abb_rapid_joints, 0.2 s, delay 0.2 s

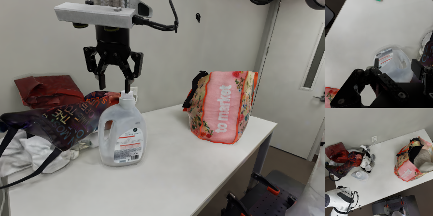R joints 21 8 28 -98 -12 105 96, 435 423 349, 11 -6 -99, 71 70 4, 65. Camera 35 579 440, 74 -60 -32, -61 -79 7
MoveAbsJ [20.6,7.7,28.5,-97.9,-12.0,105.4,96.3], vmax, fine, tool0;
g_MoveTo 65.4;

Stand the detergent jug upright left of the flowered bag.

MoveAbsJ [15.1,16.3,21.9,-83.8,-7.2,98.4,104.4], vmax, fine, tool0;
g_MoveTo 68.8;
